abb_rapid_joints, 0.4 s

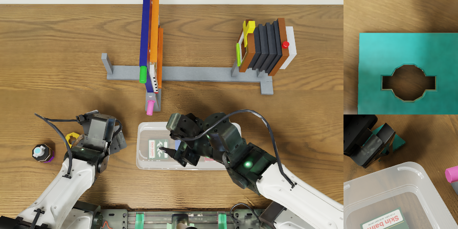R joints 44 66 34 -1 -19 -15, 215 31 163, 34 77 -53, 92 -40 1, 73. L joints -14 68 23 -19 -16 -30, 239 243 28, 45 19 -87, 35 -94 -2, 88. Camera 22 31 890, 33 -1 -94, 0 -100 1
T_ROB_R: MoveAbsJ [44.4,66.4,34.0,-1.2,-18.5,-14.7], vmax, fine, tool0;
T_ROB_R: g_MoveTo 73.4;
T_ROB_L: MoveAbsJ [-13.7,68.1,22.8,-19.3,-15.8,-29.5], vmax, fine, tool0;
T_ROB_L: g_MoveTo 88.5;

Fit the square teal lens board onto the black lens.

T_ROB_R: g_MoveTo 73.7;
T_ROB_L: MoveAbsJ [-12.0,72.1,22.1,-15.1,-13.4,-28.3], vmax, fine, tool0;
T_ROB_L: g_MoveTo 89.0;
